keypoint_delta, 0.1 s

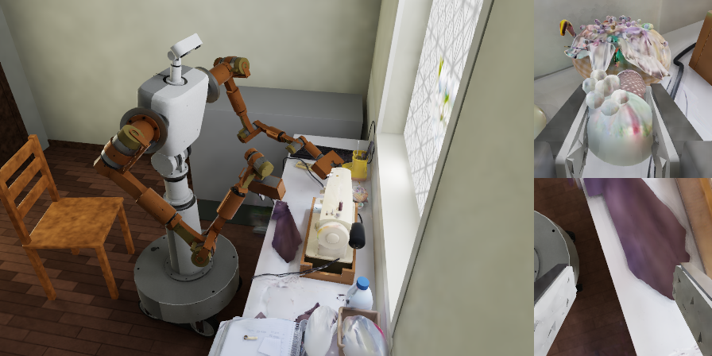R 5 915 1196, 20 91 36, 88 0 -48, 42. L 365 1068 1539, 68 46 -57, -64 0 -76, 19. Camera 1163, 0 56 83, 100 0 0

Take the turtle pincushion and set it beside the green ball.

R500500502503500499496500504 L500500500508500509492500491
